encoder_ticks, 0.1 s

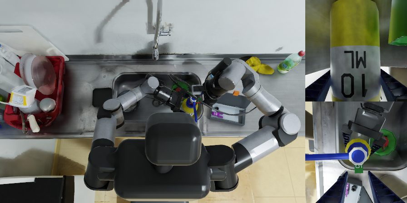R joints -62 -78 33 -113 -103 94 -130, 333 -221 255, -2 29 -96, 100 3 -1, 44. L joints -68 17 -66 -50 136 58 7, 331 -189 113, -30 -84 -45, 94 -34 0, 88. Camera -18 29 1218, 33 0 -94, -1 -100 0
1343,1156,2423,765,873,3113,565,44,1279,2244,1294,1483,3591,2705,2126,88

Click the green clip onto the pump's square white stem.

1253,1183,2432,769,878,3197,618,46,1279,2244,1294,1483,3591,2705,2126,48
